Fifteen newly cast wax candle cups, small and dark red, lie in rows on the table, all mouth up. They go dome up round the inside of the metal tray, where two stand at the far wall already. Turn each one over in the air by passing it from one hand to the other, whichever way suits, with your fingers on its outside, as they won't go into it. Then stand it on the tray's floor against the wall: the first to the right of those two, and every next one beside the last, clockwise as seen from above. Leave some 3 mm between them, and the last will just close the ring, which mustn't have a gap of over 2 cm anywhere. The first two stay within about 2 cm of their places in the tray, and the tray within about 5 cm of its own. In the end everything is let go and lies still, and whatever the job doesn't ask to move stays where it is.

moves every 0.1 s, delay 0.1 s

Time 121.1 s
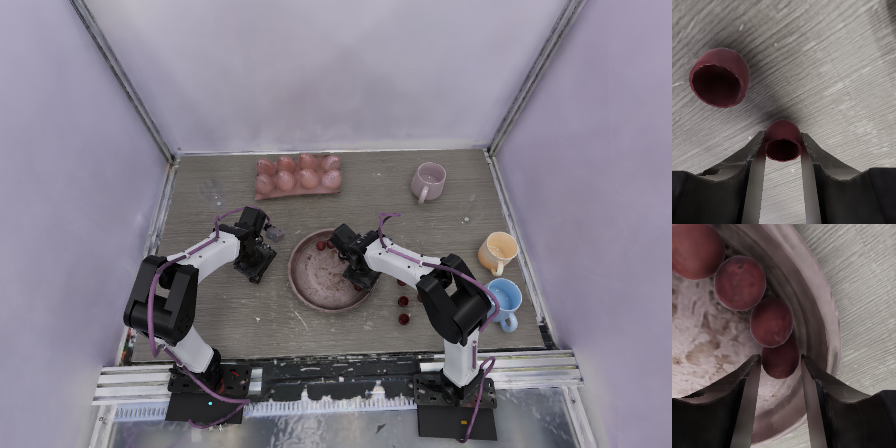C561 R519747341515596522582500443035 L441747346509598516585501447028

L500499500499500500506
R498495502
R497491503
R498480502 L501492500
R499473500 L501485500
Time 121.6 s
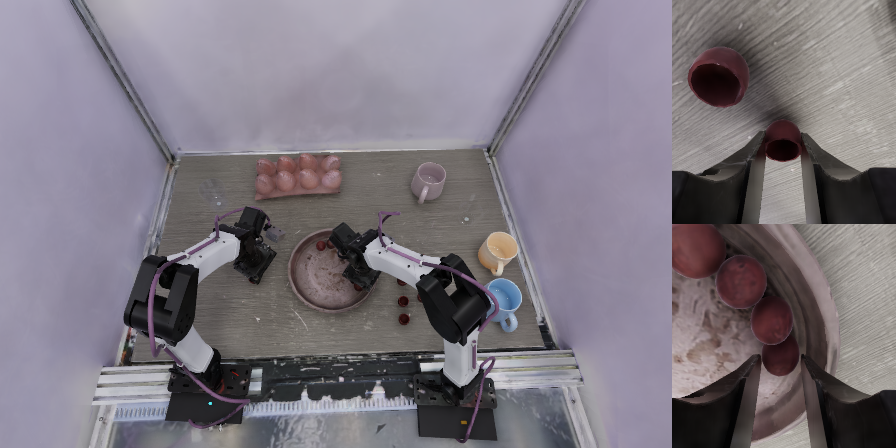C561 R518745341515596522582500443035 L441747346508598516585501447028

R500470499501498504500 L504475501503502496500
R500469499502497508500 L509466503507503493500
R500467499504493516500 L516459502512505487500
R499465499506490522500 L522454502516508482500
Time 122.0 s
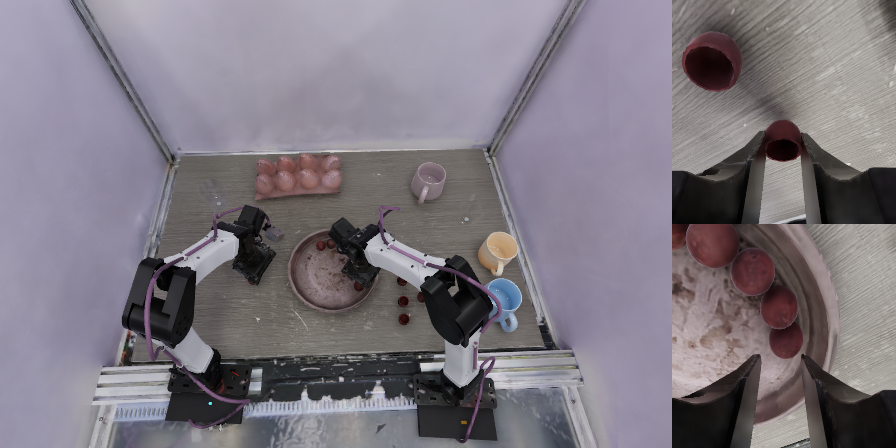C561 R517740341513597521583502444035 L442743344510598514585499447028

R501467500506488525500 L528456501518510478500
R497469503507486527500 L530462497517511477500
R492471505508485529500 L532469494516512477500
R490472504509484529500 L535470496517512477500
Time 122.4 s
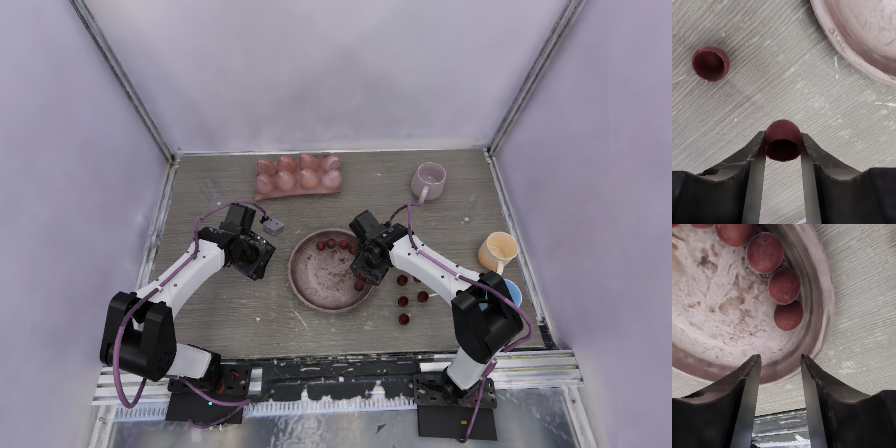C561 R519731341491597524584520449035 L448730344529592527581492441028

R490470504510483530500 L538468498519513476500
R488467505511483530500 L539466500520513475500
R488466506512483531500 L540465501521512475500
R487465505512483531500 L541464502521512474500
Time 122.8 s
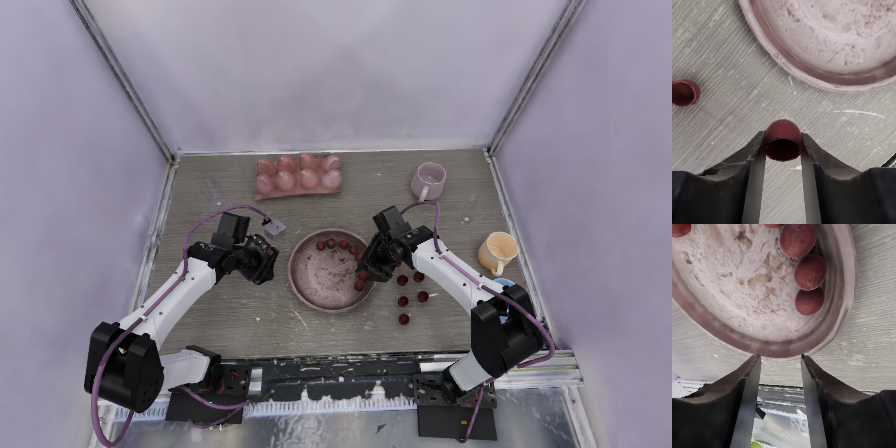C561 R519725341466591524580542457035 L457723341549580535572486432028

R487465503513482532500 L542464501521511474500
R487463503513482532500 L542462501520511473500
R487462502514482532500 L542461501521510473500
R487460502515482532500 L542459501521511472500
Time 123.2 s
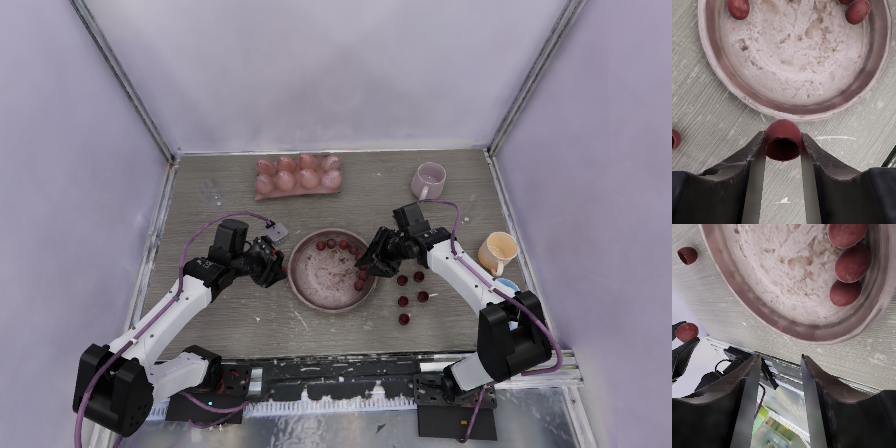C561 R518719343442578522570562466035 L467717340567563540562484423028

R487459500515482533500 L542458501521510472500
R487459499515483533500 L542456501522510471500
R487459498515483533500 L542454501523510471500
R487461497515483532500 L542452500523510471500
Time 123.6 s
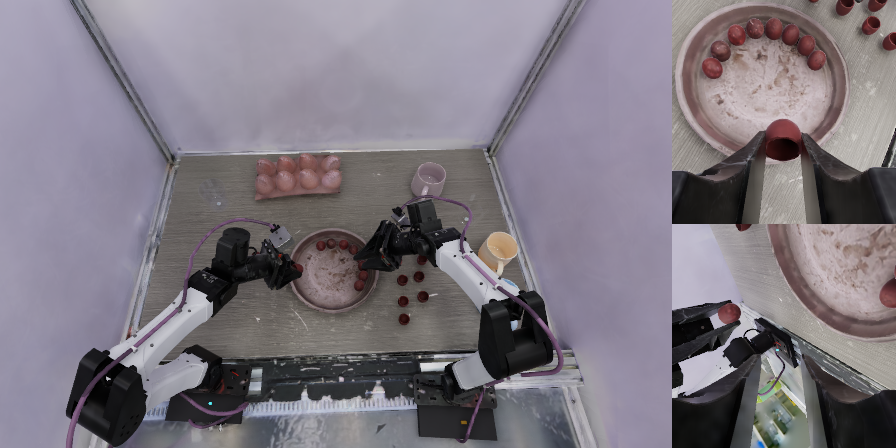C561 R515711344421558519554581476035 L478712339581542540551483416028

R486464496514483532500 L540451500523510471500
R487468496512485530500 L537454500522509472500
R490474495510487525500 L529460500519507476500
R491477495510488523500 L523461500518506478500
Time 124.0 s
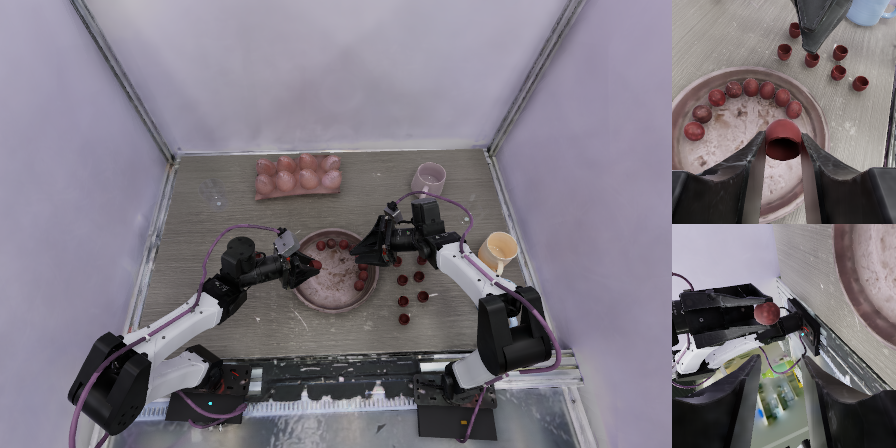C561 R510704344407535513534593487035 L489706338591519537540486409028

R492478495510489521500 L519461500518505479500
R493482494509490520500 L516465499517505480500
R494484492509490517500 L513470497515504483500
R496484492509491513500 L509473496512503486500
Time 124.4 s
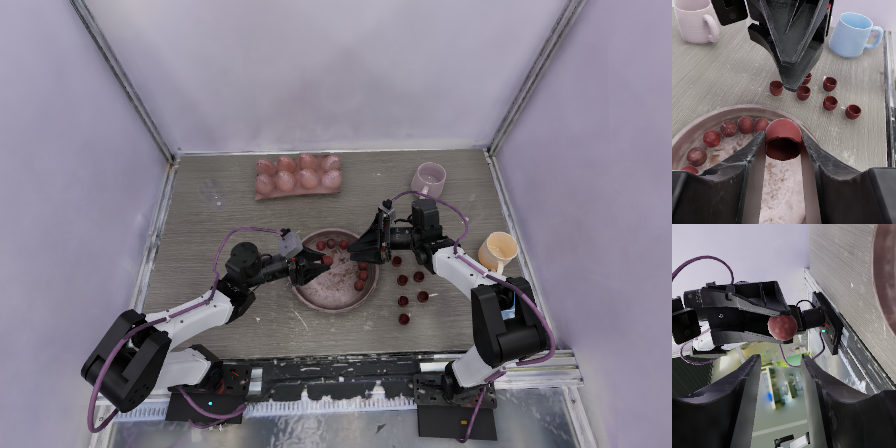C561 R508701345402519510518598490035 L496701340594503533533490406028

R496484491510492512500 L507473496512503487500
R496487490509492511500 L506476496511503487500
R495491488508492511500 L507480497510503488500
R494493487507492510500 L507481496510503488500
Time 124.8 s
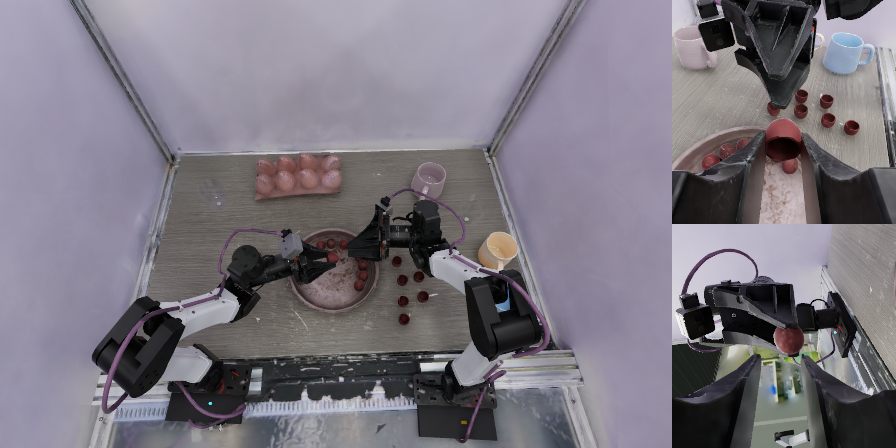C561 R507698346401509507509599494035 L499699340595494530530494405028

R495492487508493508500 L504480496509502489500
R498491487508494506500 L501479496509501490500
R500492488508495504500 L499480496507500492500
R500495488507495503500 L498482496506500493500
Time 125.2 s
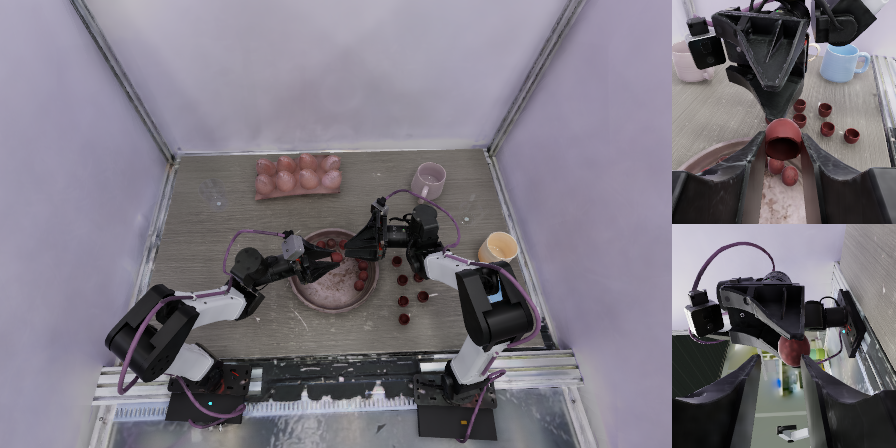C561 R505697346400503505503600495035 L501698340595489528528496404028

R500498489505495502500 L498486496505500494500
R501500489505496502500 L498487496505500495500
R500501490504497501500 L498489497504500496500
R500500493503498501500 L498492497503500497500
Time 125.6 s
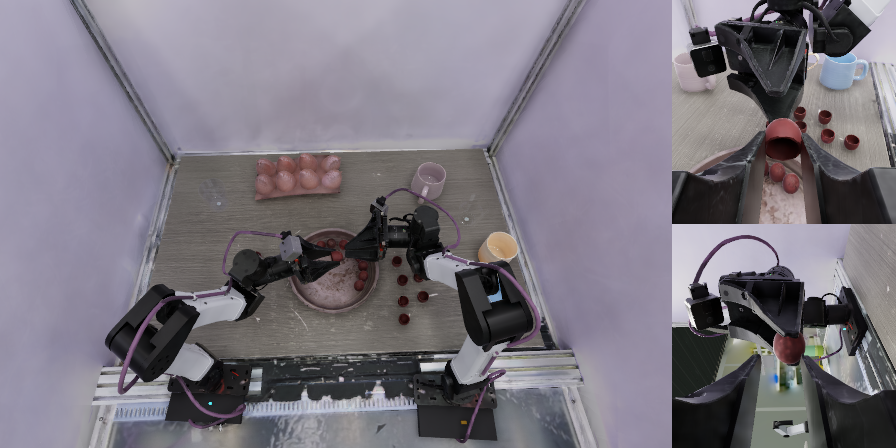C561 R505697344400501502501600498035 L501696339595485527527498404028

R500499497503499501500 L498494499502499498500
R500498500 L499496499
L499497500
L500497500
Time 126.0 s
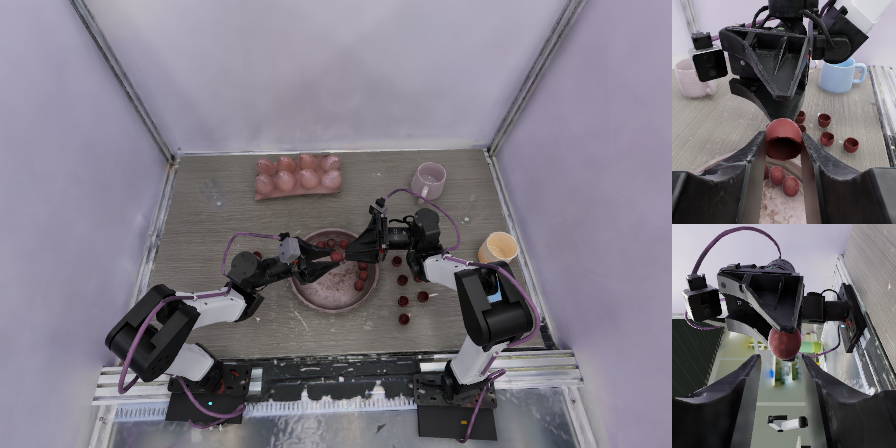C561 R505696342400500500500600501035 L501695339595483527527499404028

R500502501 L499497501
R500502501 L499498501
hold
hold
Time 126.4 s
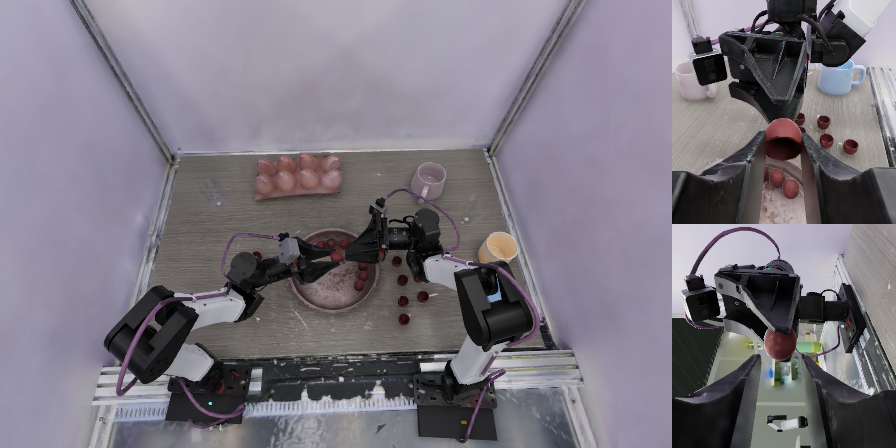C561 R505696342400500500500600501035 L501694338595482526527500404028

hold
L500502501
hold
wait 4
R496500499499500500513
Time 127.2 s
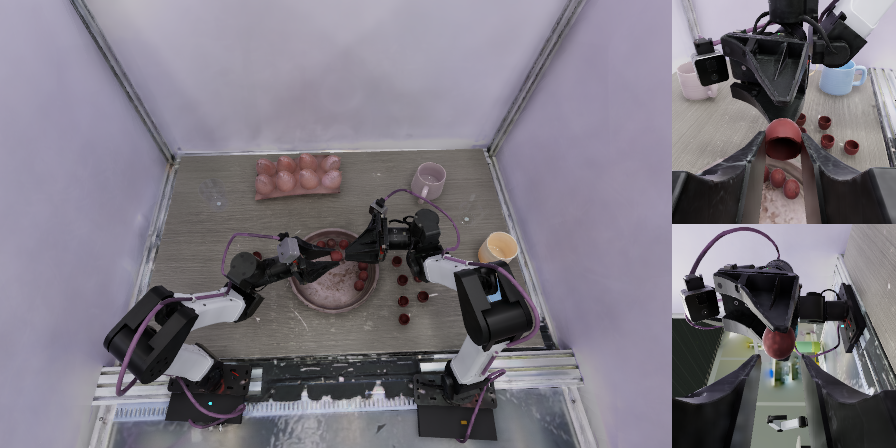C561 R505697342400500500500600501035 L501694339595482527527499404028

R492500497499500500513
R490500496499500500510
R491500497
R492499499
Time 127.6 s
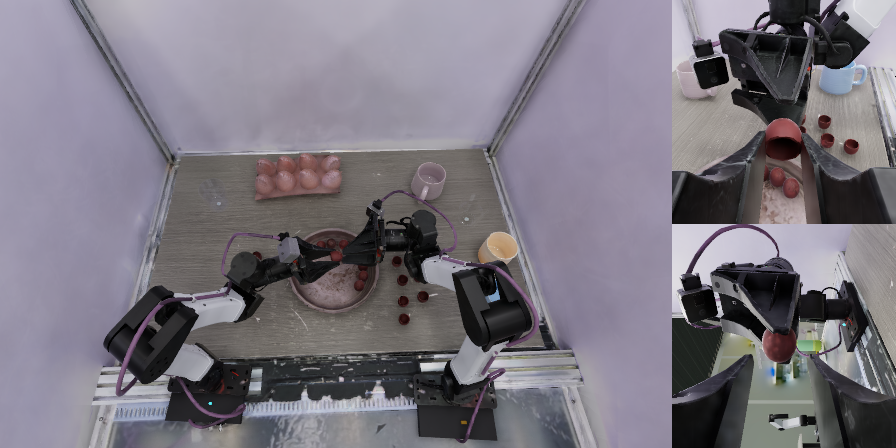C561 R503697341400500499500600500047 L501694339595483527527499404028

R493499501
R491498500
R490499500
R493498500
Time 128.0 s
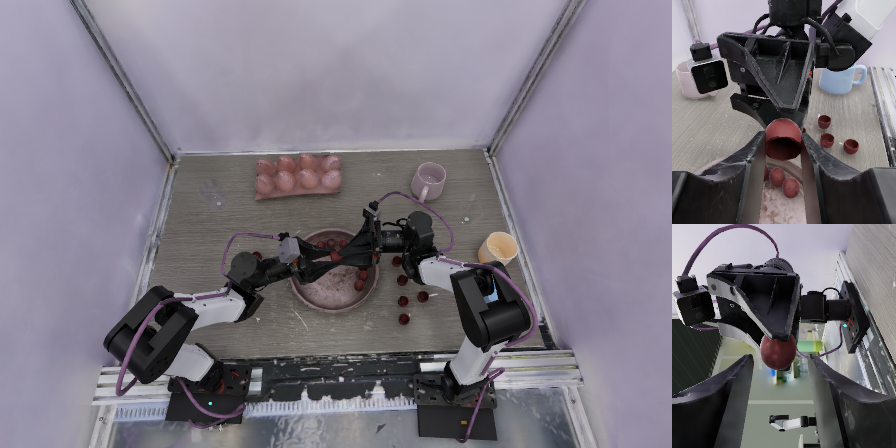C561 R501697340400500499500600500047 L501694339595483527527499404028

R496499502
R499499503
R499499503
R499499502
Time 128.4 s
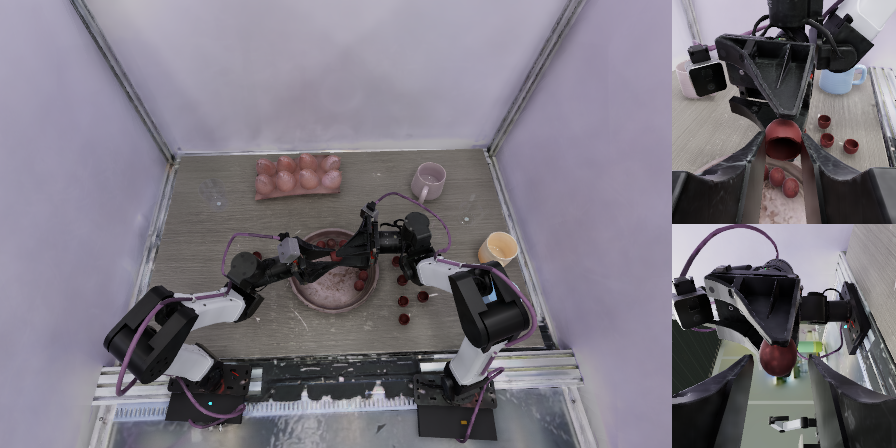C561 R500697340400500499500600500047 L501694339595483527527499404028

R499498502
R500499502
R500498501
hold
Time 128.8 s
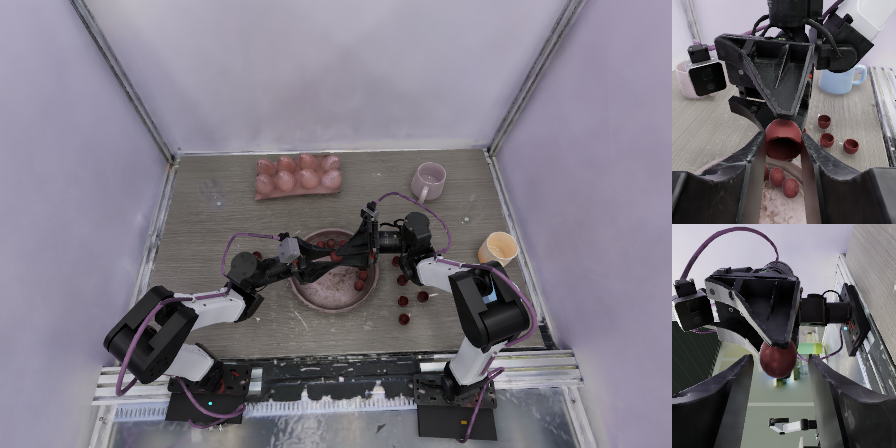C561 R500697340400500500500600500047 L501694339595483527527499404028

hold
R500499500501499500475
R500499500501499500475
R500499500501499500482
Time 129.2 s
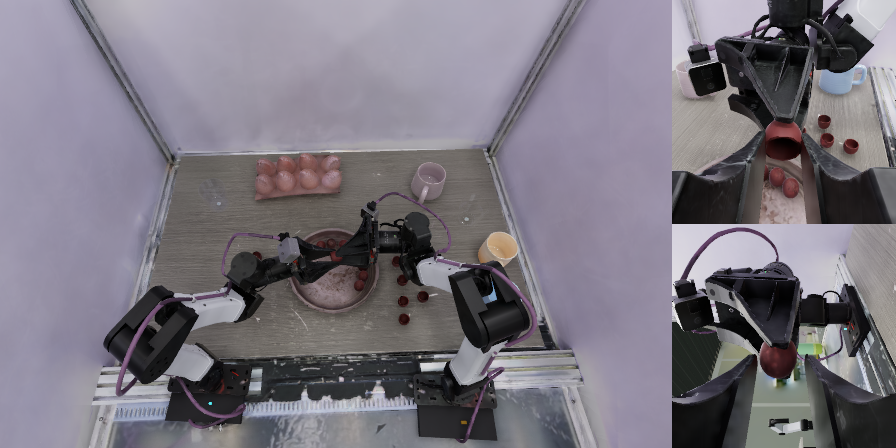C561 R500697340400500500500600500035 L501694339595483527527499404028

R500499500501499500495
R500499500501499500495
R500499500501500500495
R500499501501500500505
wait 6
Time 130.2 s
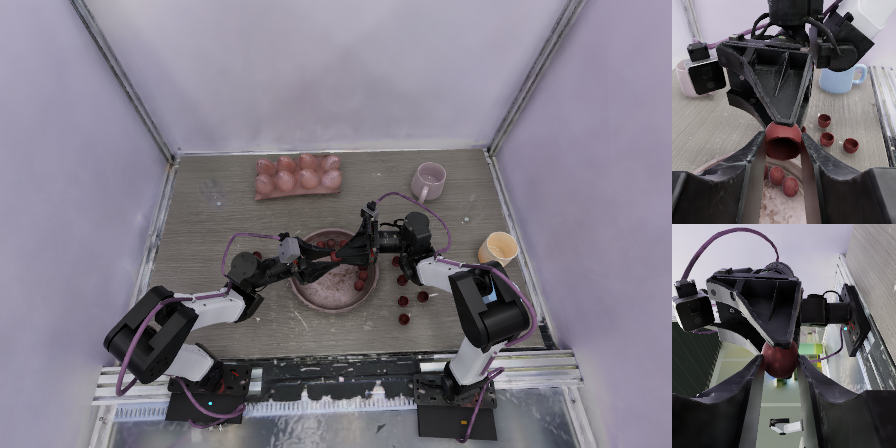C561 R500697340400500500500600499028 L501694339595483527527499404028

hold
hold
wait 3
R501499500 L499499500500500499528
R502499500 L498498500500500499528
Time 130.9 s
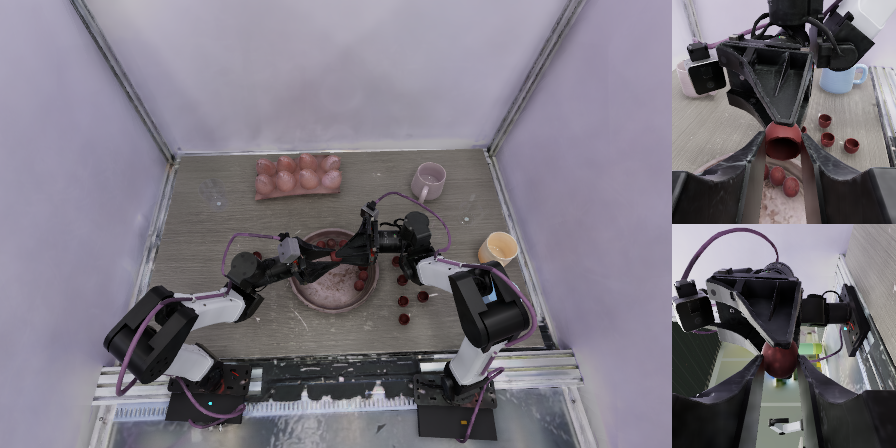C561 R500697340400500500500600500028 L501694339595483527528499404031

R506500501499501498500 L491500500498499502521
R510501502498503495500 L485503500496498505500
R515504502495507489500 L475509502491496511500
R520504502494511484500 L468518506487493516500
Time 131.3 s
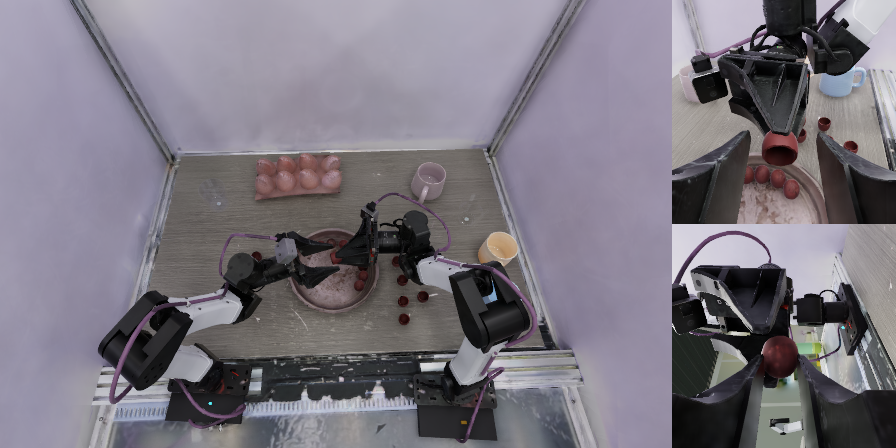C561 R500699341400503500503600498028 L499691338594482527528501404056

R521508502493514480500 L465530511482492522500
R520516500491515477500 L466539512479492525500
R517528498488516475500 L468544514476492526500
R516535496486516474500 L469541515477492525500
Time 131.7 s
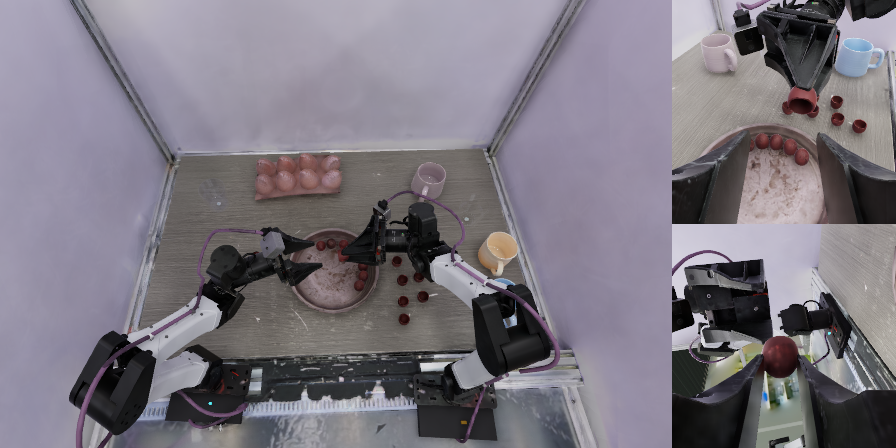C561 R505698342403520512519598494028 L488692340593497537537497407056

R515535495486517474500 L468538514478493525500
R513532495488516474500 L467536512479493524500
R511528495490516474500 L467534511479493524500
R508526494490515475500 L467534510479493523500
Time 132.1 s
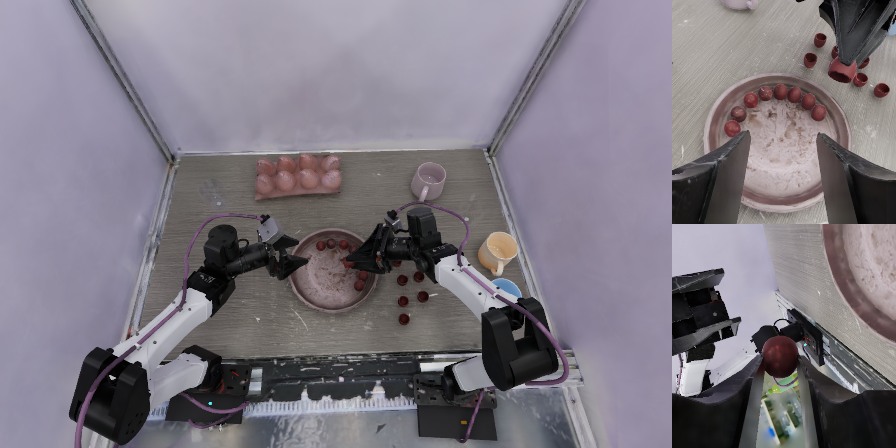C561 R509708341414545522540589477028 L479700346587522544547490412056

R507525494491516475500 L466536511479492524500
R508525494490517475500 L465538511479491524500
R508524495490518475500 L464536511479491524500
R508523496490519476500 L464534511480491523500
